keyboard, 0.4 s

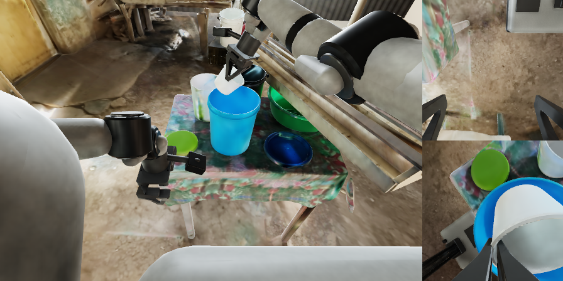R 55 324 582, -44 90 0, 55 27 79, 4. L -119 454 283, 0 100 0, -1 0 -100, 89. Base. Camera 625, 0 72 69, 100 0 0

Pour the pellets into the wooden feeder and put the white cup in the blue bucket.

R> d12 f25 w4 k1 e1 x4
